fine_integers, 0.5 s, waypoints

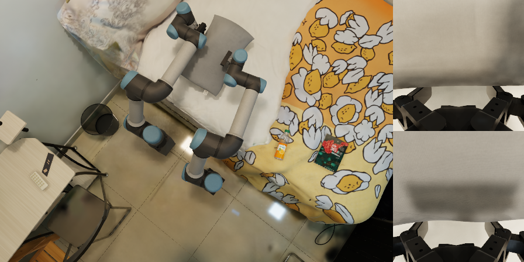R 624 86 14, 7 8 -99, 99 11 7, 85. L 649 366 21, 3 -40 -92, -100 -4 -1, 85. Camera -13 -123 1558, 12 10 -99, 61 -79 0
62419,8634,1352,-20856,-23367,-1638,8494,64928,36603,2094,20396,-19694,4343,8499

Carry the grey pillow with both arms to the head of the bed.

61359,23681,631,-21159,-22995,-2001,8493,65313,49918,1437,19802,-20247,4323,8500
